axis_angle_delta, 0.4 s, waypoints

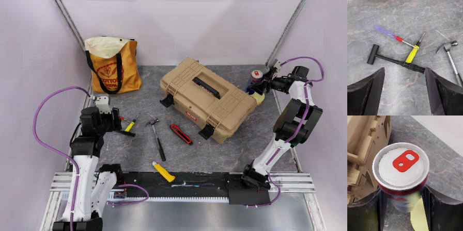R 448 -361 188, 56 80 -22, 82 -57 -1, 52. L 229 309 212, 84 1 -55, 1 -100 0, 61. Camera -166 9 954, 49 3 -87, 1 -100 -3

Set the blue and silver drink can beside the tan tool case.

right position: -7.7 -7.8 1.9; rotation: -0.23 -0.09 -0.97 21.8; gripper: 4.6
left position: 0.0 0.0 0.0; rotation: 0.14 -0.82 0.55 0.1; gripper: 6.0
